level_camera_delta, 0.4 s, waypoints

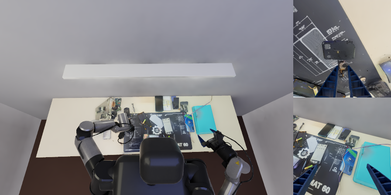R 434 1003 186, -33 58 75, 92 0 40, 101. L -131 1234 280, 4 100 8, -87 0 49, 18. Camera 1272, 1 91 42, 100 -2 0

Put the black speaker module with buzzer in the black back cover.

L570500574499481500487
